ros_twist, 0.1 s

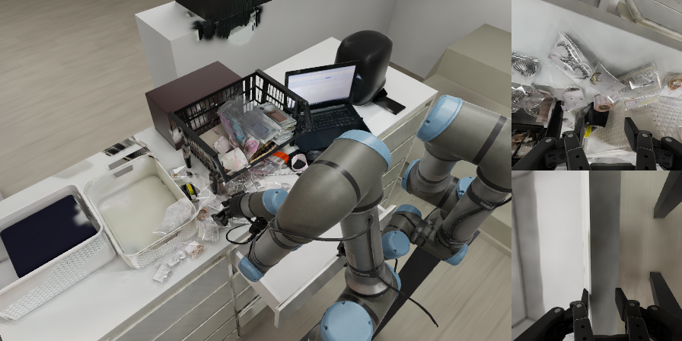R 186 13 350, 41 0 -91, -91 0 -41, 39. L 546 290 523, 67 24 -70, -33 94 0, 58. Camera -67 642 1538, 50 -42 -76, -65 -76 0

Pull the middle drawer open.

right_twist: {linear: {x: -0.042, y: 0.000, z: 0.001}, angular: {x: 0.01, y: 0.08, z: 0.00}}
right_gripper: {position: 0.038}
left_twist: {linear: {x: 0.000, y: 0.000, z: 0.000}, angular: {x: 0.00, y: 0.00, z: 0.00}}
left_gripper: {position: 0.058}
